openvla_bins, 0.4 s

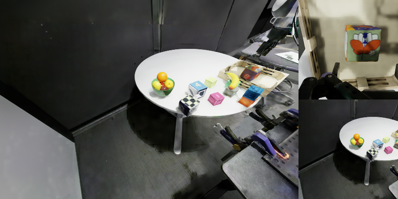R 721 -274 659, 5 68 73, -88 37 -29, 88. Camera 487, -8 -70 -71

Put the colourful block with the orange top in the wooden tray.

128 128 129 128 129 128 255
